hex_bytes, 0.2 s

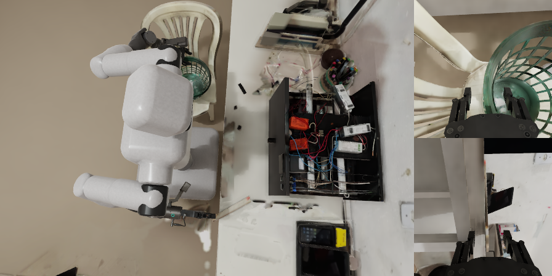R 25 1187 -88, 99 0 -11, 0 -100 0, 45. L -97 1290 733, 73 68 1, -6 8 -100, 52. Camera 1193, 0 98 22, 100 0 0

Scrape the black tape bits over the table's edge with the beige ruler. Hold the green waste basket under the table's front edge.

7FE7FD7FC8008008007287FA7FD809800800800571
